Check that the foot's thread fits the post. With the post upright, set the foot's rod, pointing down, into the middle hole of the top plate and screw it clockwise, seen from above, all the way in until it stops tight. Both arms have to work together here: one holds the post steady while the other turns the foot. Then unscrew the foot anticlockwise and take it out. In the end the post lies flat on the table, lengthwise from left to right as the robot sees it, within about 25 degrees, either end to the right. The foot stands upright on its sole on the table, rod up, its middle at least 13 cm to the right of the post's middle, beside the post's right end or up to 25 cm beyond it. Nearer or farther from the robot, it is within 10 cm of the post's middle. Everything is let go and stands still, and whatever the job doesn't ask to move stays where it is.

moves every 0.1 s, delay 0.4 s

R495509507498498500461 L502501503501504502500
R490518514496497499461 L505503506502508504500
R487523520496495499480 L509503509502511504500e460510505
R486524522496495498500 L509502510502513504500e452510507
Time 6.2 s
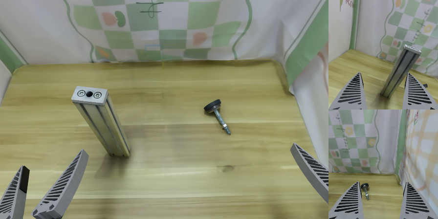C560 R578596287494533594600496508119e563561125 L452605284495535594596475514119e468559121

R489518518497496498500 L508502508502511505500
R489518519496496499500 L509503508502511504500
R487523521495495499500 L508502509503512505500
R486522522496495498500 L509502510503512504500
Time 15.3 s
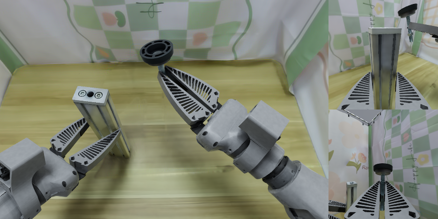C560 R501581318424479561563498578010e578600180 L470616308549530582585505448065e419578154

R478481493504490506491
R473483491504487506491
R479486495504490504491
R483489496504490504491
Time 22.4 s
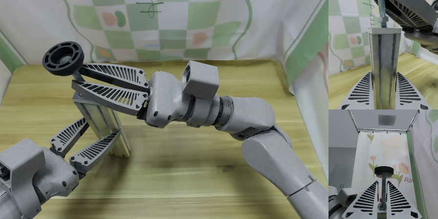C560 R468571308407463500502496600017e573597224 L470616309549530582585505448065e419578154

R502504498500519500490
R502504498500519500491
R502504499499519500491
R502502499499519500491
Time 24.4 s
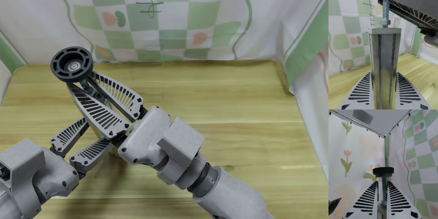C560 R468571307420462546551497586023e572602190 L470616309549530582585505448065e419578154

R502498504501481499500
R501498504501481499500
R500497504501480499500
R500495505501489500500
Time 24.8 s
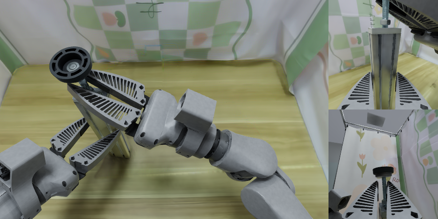C560 R468571306410462521524497597023e576601208 L470616309549530582585505448065e419578154

R500495506
R500498501
hold
hold
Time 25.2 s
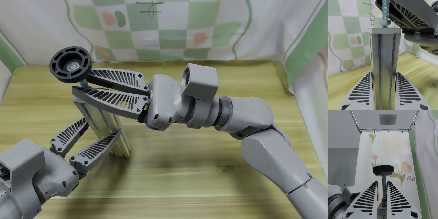C560 R468572307407463496497496600023e573596226 L470616309549530582585505448065e419578154

hold
R500499500500500500477
R500500500500500500477
R500500500500508500490
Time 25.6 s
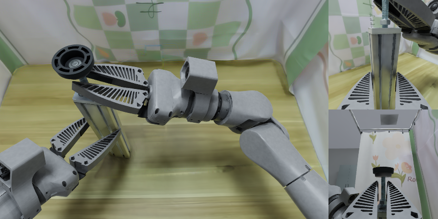C560 R468571307407463495496496600023e572594229 L470616309549530582585505448065e419578154

R500500501500517500490e519515461
R502501499500520500490e518516451
R503501498500520500490
R503501498500520500490
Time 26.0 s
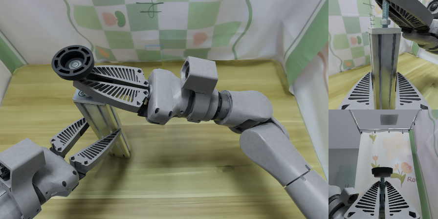C560 R468571308407463495496496600011e572594229 L470616309549530582585505448065e419578154

R503500498500521501490
R503500498500521501490
R502501499499520501490
R502501499499520501490
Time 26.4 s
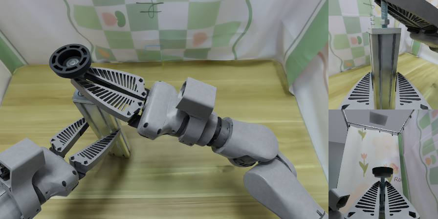C560 R467571309410463522525496597011e578600210 L469616309548530582585505448065e419578154

R502501499499521501490
R502501498499521501490
R502501498499520501490
R501501499499511500490
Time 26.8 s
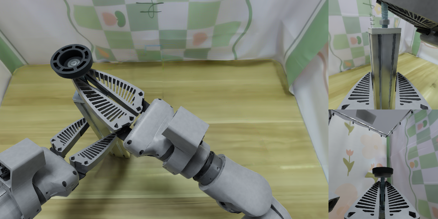C560 R468571309420463548553495585011e575602193 L470616309549530582585505448065e419578154

R500501499499503500490
hold
hold
hold
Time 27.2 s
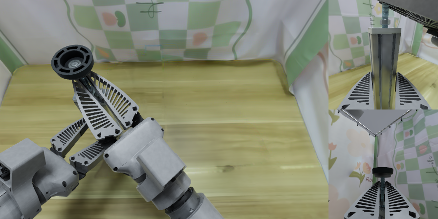C560 R469571309436463568574496567011e567600179 L470616308549530582585505448065e419578154

hold
hold
R500501499501500500514
R500501499501500500514
R499502499500492500512
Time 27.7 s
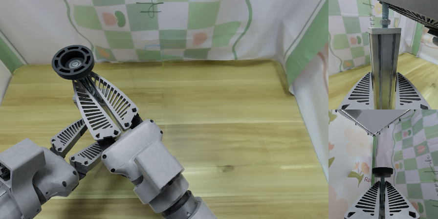C560 R469571309437463569575496566011e565600178 L470616308549530582585505447065e419578154

R499501499500483499500
R502501502501481499500
R501500502501481499500
R501501503501481499500
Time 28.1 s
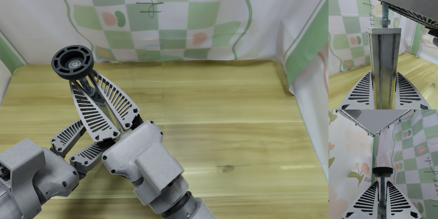C560 R469571308438463569575496566021e565600178 L470616308549530582585505447065e419578154

R501501503501481499500
R502502504501489499476
R502502504501497499476
R500502501500508499490
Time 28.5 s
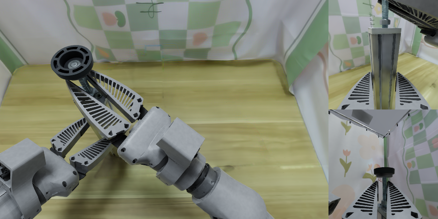C560 R468571307420462547552497585023e574602190 L470616308549530582585505447065e419578154

R501502501500517499490
R502502501499520500490
R502502500499520501490
R502502500499520501490
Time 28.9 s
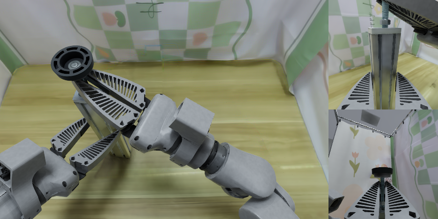C560 R468571308415463537542495591011e577602198 L470616308549530582585505447065e419578154

R502501500498520501490
R501502500498511501514e478494479
R501503500499503502514
R500503500500500500488
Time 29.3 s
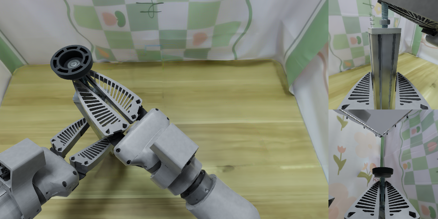C560 R468571309428463559565494576011e571601185 L470616308549530582585505447065e419578154

R501503501500500500478
R500502499500492500490
R499501499500484500490
R498502499501481498490
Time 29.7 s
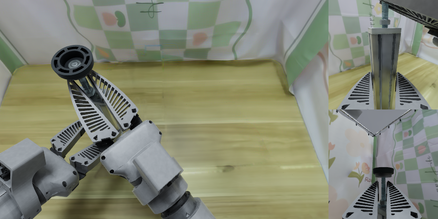C560 R469571308437463569575496566016e565600178 L470616308549530582585505447065e419578154

R499501499501481498490
R499501499501481499490
R499501499501481499490
R499501499502481499490
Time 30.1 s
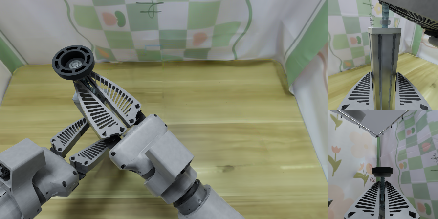C560 R469571308429462559565497576011e569601183 L470616308549530582585505447065e419578154

R499501499502481499490
R499501500501481499490
R499501500501481499490
R499501500501481499490
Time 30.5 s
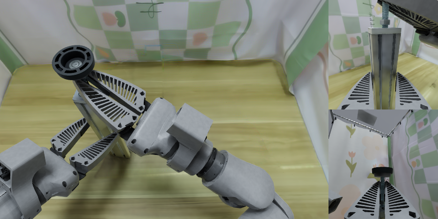C560 R469571308416462538542497591011e576602198 L470616308549530582585505447065e419578154

R499501500501481499490
R498501500501481499490
R498500501500481499490
R498500502500489499514
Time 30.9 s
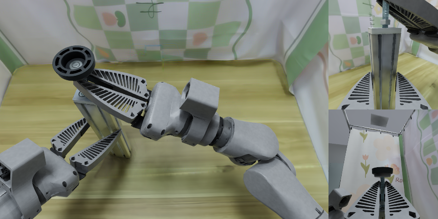C560 R469571308409462513516496599011e577599215 L470616308549530582585505447065e419578154

R498501502500496499514
R499501502500507499512e519508486
R500500503500516500500e530517465
R505502500500519500500
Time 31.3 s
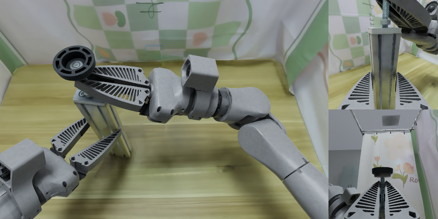C560 R468571307408462490491495599011e572593232 L470616308549530582585505447065e419578154

R504506498499519500500
R503505498499519500500
R503504499500519500500
R504503499500519500500
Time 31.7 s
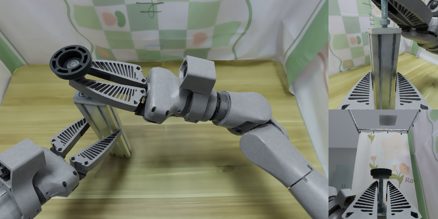C560 R467570309407463501503495600023e577595227 L470616308549530582585505447065e419578154

R504502500499519501500
R503501499499519501500
R502501499499518501500
R502501498499518501500
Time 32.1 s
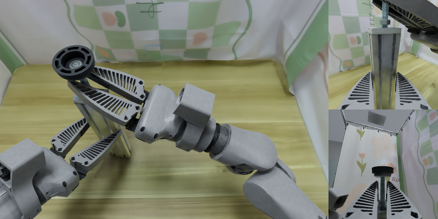C560 R467571308411463526530495595023e582600210 L470616308549530582585505447065e419578154

R502501499499519501500e474499461
R502500499499519501500e470497463
R502501500499519502500
R501502500499511501477
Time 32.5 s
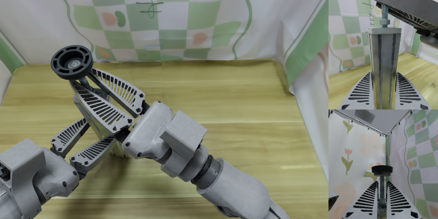C560 R468572309421464549555495583023e579602194 L470616308549530582585505447065e419578154

R500502500499503501477
R500502500500492500490
R500501499500484500490
R499501499501481499490
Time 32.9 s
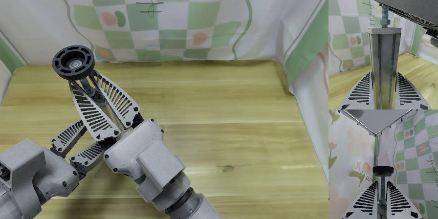C560 R469572309436463568574495567017e570601182 L470616308549530582585505447065e419578154

R499500499501481499490
R499500499501481498490
R499500499502481498490
R499499499502481499490
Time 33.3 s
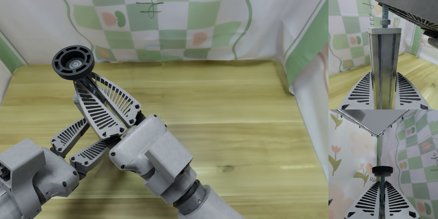C560 R469572308429463560565497576011e573601186 L470616308549530582585505447065e419578154

R499499500501481499490
R499499500501481499490
R499499500501481499490e494492542
R499499500501481499490
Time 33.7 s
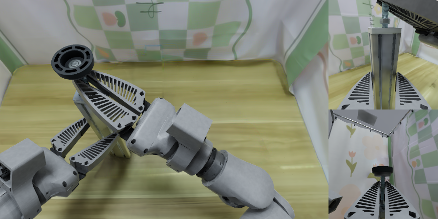C560 R468571308415462538542497591011e580601200 L470616308549530582585505447065e419578154

R499499500501481499490
R499499501501481499490
R499499501500481500490
R499496502500489500490
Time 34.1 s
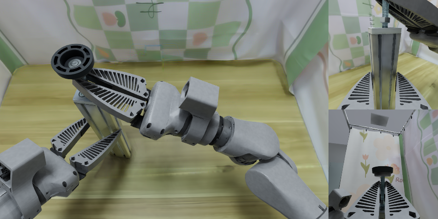C560 R468571308408462513516496599011e580598217 L470616308549530582585505447065e419578154

R499493502500497499490
R500494501e509497505
R500497501e508498504
R502500502
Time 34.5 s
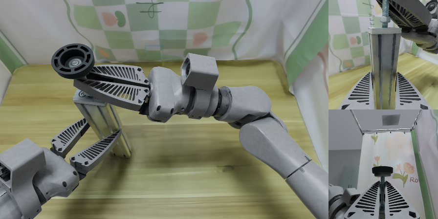C560 R468571307408462490491495599011e574592233 L470616308549530582585505447065e419578154

R502499502
R501499502
R501499502
R501499502
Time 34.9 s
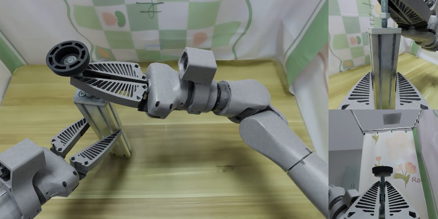C560 R467569307408463488489496599011e575591236 L470616308549530582585505447065e419578154

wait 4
R500497500
R500495500
R500492500
R500490500
R503486501500508500490e525506486
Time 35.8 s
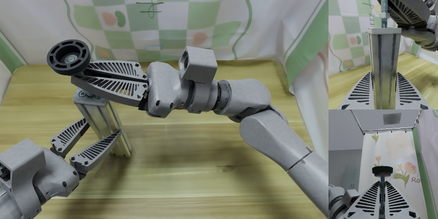C560 R468569308408463488489496599011e575591236 L470616308549530582585505447065e419578154

R505483502500516500490e537512468
R515493494497518498490
R523503491495517497490
R527510490493517496490
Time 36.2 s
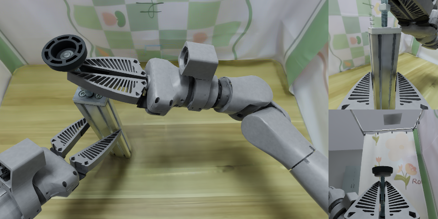C560 R467565308408463490491495600011e578591234 L470616308549530582585505447065e419578154

R527510491493517496490
R526510490493517496490
R526510490493518496490
R526509490493517496490
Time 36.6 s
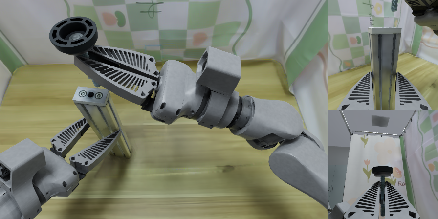C560 R473559308408463512513499599011e592595221 L470616308549530582585505447065e419578154

R526508490493517496490e514492450
R526508490493517496490e509491451 L496495495497498497490
R525509489492517497490 L492488491495496494490
R525509491493517497490 L489488483493494489490
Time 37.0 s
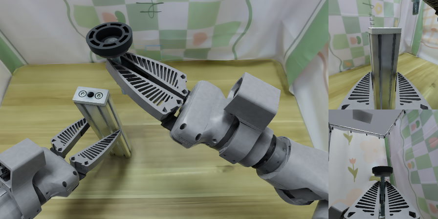C560 R486561306414470542542507590011e607594199 L470616308549530582585505447065e419578154

R526508491493517497490 L487488479492493486490
R524518492491513499490 L487492478492493486490
R520529493490508502490 L489494480492494487490
R517529496491506503490 L492495485494496490490
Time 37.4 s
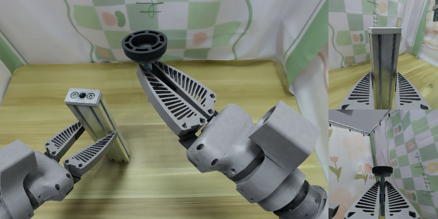C560 R498562304427479565564513576011e611590182 L467615305547532582587497451065e421577151

R517528497492506504490 L493496486494497491490
R518531497491506504490 L493495485493496490490
R518535497490505504490 L492496485493496489490
R518535496490505505490e490494477 L491498486493496490490
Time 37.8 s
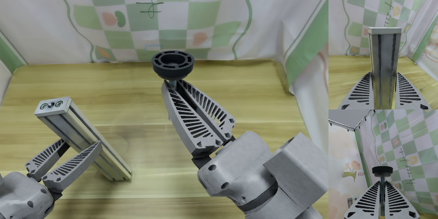C560 R506570301438488578575522563011e612586169 L461614296545535582589476462065e427576144

R519534497490506505490e488494477 L491499487493497491490
R519535496489506505490 L492500487492497491490
R519534497490505505490 L491501487492497491490
R519534497490505505490 L491502488491498491490e491495501
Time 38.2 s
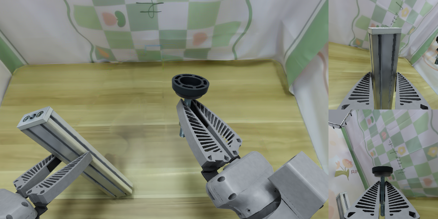C560 R512581300444494583577532555011e611584162 L458614290545537581587462469065e430575141

R518534496491505504490 L491502488491498491490e486492501
R518532496491505504490 L489507486488498492490
R518531497491505504490e490496487 L488510484485497491490
R511517498485506524490e480499484 L490510488484498492490e464479509
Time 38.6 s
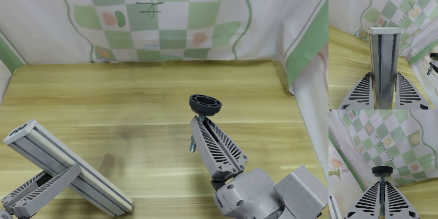C560 R519594299450503587578545543011e608582155 L454616283546542578583447479065e432576141

R503507498479507544490 L489513489483498494490e455466509
R501500500479508550490 L489518492482496497490
R502497501479509550490 L491518496481495498490
R502497500479508550490 L493517500482493498490e457447517
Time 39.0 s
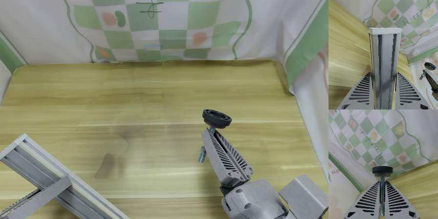C560 R526607298456511589578555532011e606580151 L451620275549549572575434494065e426575143

R501497499479508550490 L494518502483491499490e465452519
R500497500479508550490e465499488 L498519502483489498490
R500496500480508550490e461498489 L500518505484488498490
R500498499479508550490 L501517509486487498490
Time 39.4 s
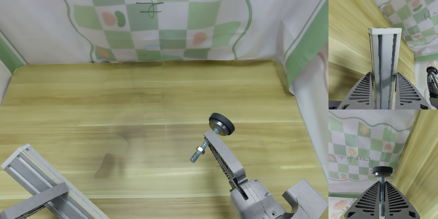C560 R525609298458512590514599494011e595581144 L447627271550564558569430519065e407559148

R501500499479507550490 L502515510487486498490
R501514500484507533490 L503511510489486497490
R502529500488506514490e473499499 L502509511491487497490
R501532499490504507490 L502506510493489497490e492488515
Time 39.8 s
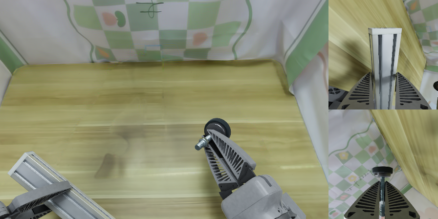C560 R525607298460511591443575466011e583580140 L446636271543576548562436546065e397546155

R500532500490504508490 L503505510494489497490e491485516
R499535500489505509490 L504509507493489497490
R500531501491504507490e474500505 L505509507494490497490
R500530501491504507490e471500507 L503507509494489497490
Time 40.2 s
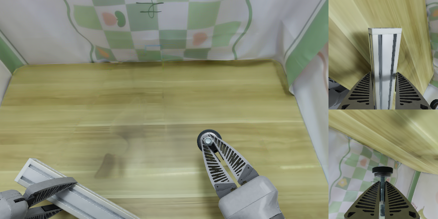C560 R526614298463517591417537459011e572580139 L447642274537582543549443566065e395545161

R502529501491505508490 L504505510494488496490e496496515
R502527501492504507490 L503504509495490496490e496494514
R502518501495502504490e482500507 L502503506497493498490
R501514501496502503490e481499506 L503505506497492498490
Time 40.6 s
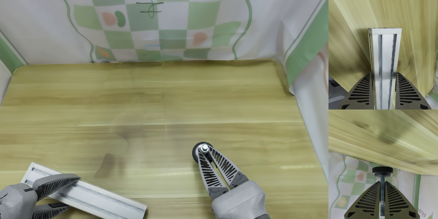C560 R525626297465525590412523459011e565580140 L448646276535585541538448576065e392543166

R501513502496503503490 L504505508496491496490
R502513501496502503490 L504503508496491496490
R502509501497501502490 L501501508497493498490
R501507501 L502502505498495499490
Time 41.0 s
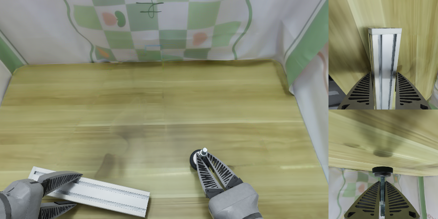C560 R525637298467533588408509462011e557580143 L449649278533586538524453585065e391542171

R501506501 L502502504499497499490
R502505501 L503502504499497498490
R502503501 L502501505500497498490e502509499
R502504501 L501501505e503509498
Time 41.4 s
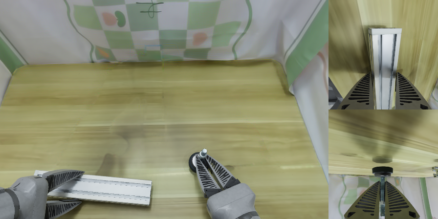C560 R525642298468536587407504464011e553581144 L450651280532587537513457590065e391544173

R502504501 L500501504
R502502502e495500502 L499500503
R502500502e495499502 L500499502
R501498501 L501498502
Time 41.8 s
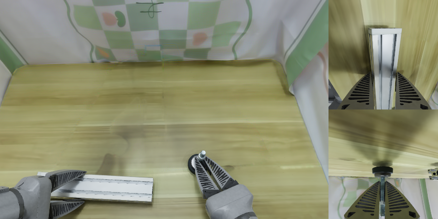C560 R525645298468537587407504464011e553581145 L451653281532587537509458590065e391546174

R502499501 L501498502
R502499500 L501498502
R502499500 L501498502
L501498502
